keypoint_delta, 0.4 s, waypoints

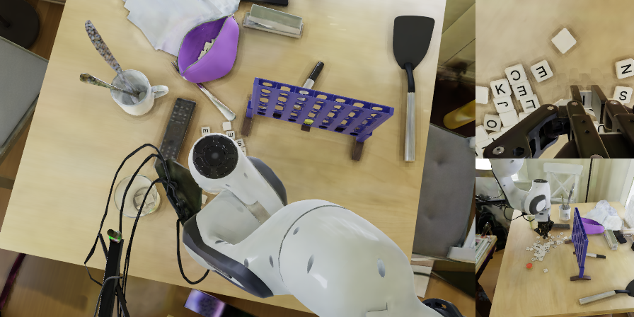R -36 1017 124, -1 100 2, -45 -2 89, 17. Camera 1051, 1 99 17, 100 -1 0

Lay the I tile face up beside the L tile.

R611473471485500527486499484
